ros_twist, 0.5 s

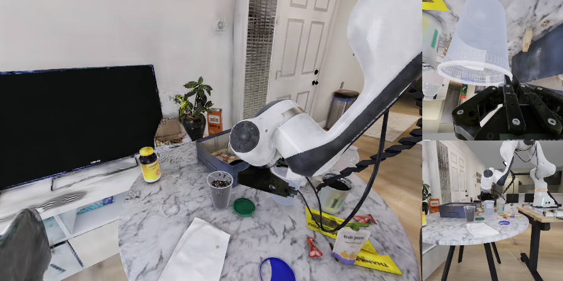R 570 -6 155, 13 -76 -64, 97 23 -8, 6. Camera 334 529 529, 65 -61 -45, -70 -72 -3

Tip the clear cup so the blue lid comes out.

twist: {linear: {x: 0.000, y: 0.000, z: -0.002}, angular: {x: 0.00, y: 0.00, z: 0.00}}
gripper: {position: 0.000}
